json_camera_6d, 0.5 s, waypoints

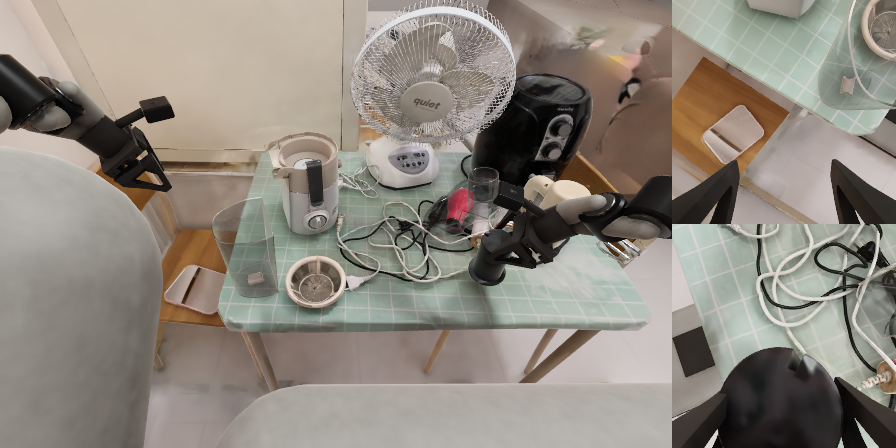R 301 44 633, -54 39 74, 38 -67 63, 56. L -318 -85 600, 38 46 80, 54 60 -59, 57. Base. Camera 632, 0 -70 -72
{"right": {"position": [0.301, 0.044, 0.633], "rotation": [-0.748, -0.628, -0.215, 0.382, -0.672, 0.635], "gripper": 0.056}, "left": {"position": [-0.318, -0.085, 0.600], "rotation": [0.756, -0.654, 0.020, 0.536, 0.601, -0.594], "gripper": 0.057}, "base": [0.000, 0.000, 0.000]}

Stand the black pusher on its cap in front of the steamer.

{"right": {"position": [0.336, 0.054, 0.635], "rotation": [-0.596, -0.792, -0.129, 0.526, -0.507, 0.682], "gripper": 0.016}, "left": {"position": [-0.318, -0.085, 0.600], "rotation": [0.756, -0.654, 0.020, 0.536, 0.601, -0.594], "gripper": 0.058}, "base": [0.000, 0.000, -0.001]}
